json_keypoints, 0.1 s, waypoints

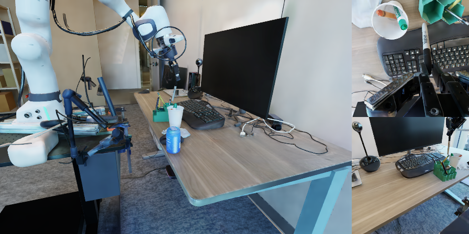R 640 -45 252, 33 1 -94, 8 100 3, 15. Camera 364 -967 372, 27 90 -34, 96 -28 1
{"arm": {"points": [600.3, -46.2, 364.8, 638.9, -62.9, 251.0, 641.6, -27.7, 252.3]}}

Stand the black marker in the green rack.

{"arm": {"points": [569.4, -4.9, 350.0, 621.8, -13.1, 241.9, 618.6, 6.6, 240.7]}}
